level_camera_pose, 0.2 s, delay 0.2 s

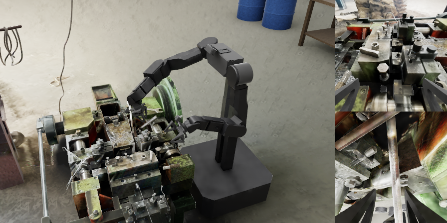R -153 1141 1580, 41 90 -12, 27 1 96, 44. L 9 1080 1327, -88 34 -33, -36 -2 93, 100. Camera 1155, 0 56 83, 100 0 0
R462785645541590488527501596044 L502770582412534467464498593100

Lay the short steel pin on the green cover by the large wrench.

R463787645542590488527500596044 L502770582412534467464498593099
